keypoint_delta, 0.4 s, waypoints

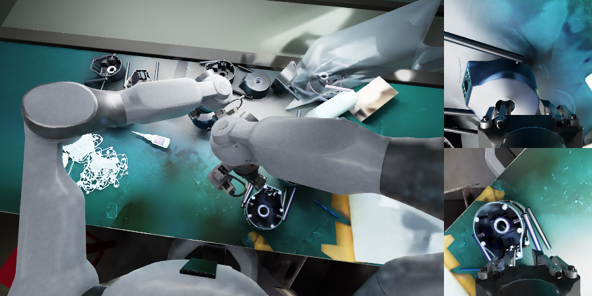R 103 682 123, 26 96 -12, -67 26 70, 29. L -100 786 426, -28 92 26, -80 -7 -59, 46. Camera 867, 0 94 34, 100 0 0

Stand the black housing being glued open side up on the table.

R500500500503499497497502503 L500492500537503528465496475
